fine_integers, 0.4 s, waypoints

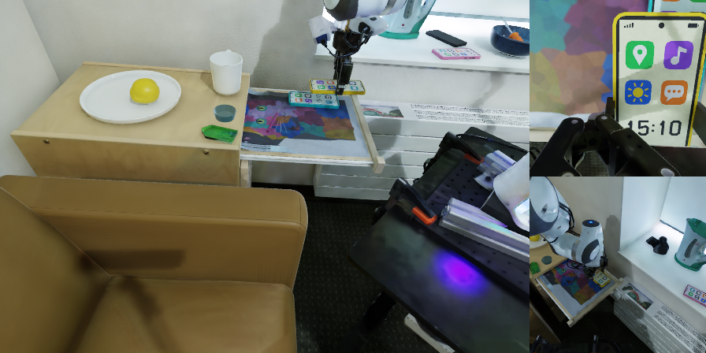R 521 -109 40, -4 1 -100, 68 -74 -3, 73. Camera 99 624 490, 47 -51 -72, -69 -72 6
52115,-10893,3951,-29066,-11332,504,7298

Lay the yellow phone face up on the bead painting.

51715,-5257,2262,-29174,-11250,135,3287
